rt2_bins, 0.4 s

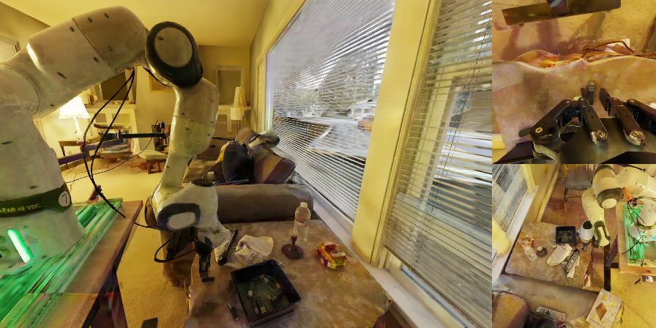R 366 55 28, -1 0 -100, 13 99 0, 29. Camera 357 -489 587, 24 93 -28, 97 -25 2

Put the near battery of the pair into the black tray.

0 128 128 120 128 128 128 173
